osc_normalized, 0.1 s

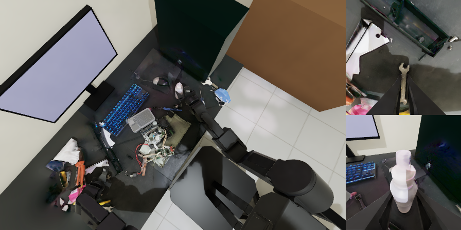R 574 -336 110, 90 -26 -35, -27 -96 0, 45. L 574 340 20, 10 -11 -99, -94 -34 -6, 11. Camera 381 -26 961, 15 -19 -97, -78 -63 0

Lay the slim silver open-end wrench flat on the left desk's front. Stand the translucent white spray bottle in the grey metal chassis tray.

[-0.012, 0.010, 0.057, 0.001, 0.005, 0.002, 0.99, -0.013, 0.013, 0.069, 0.000, -0.005, 0.008, 1.00]
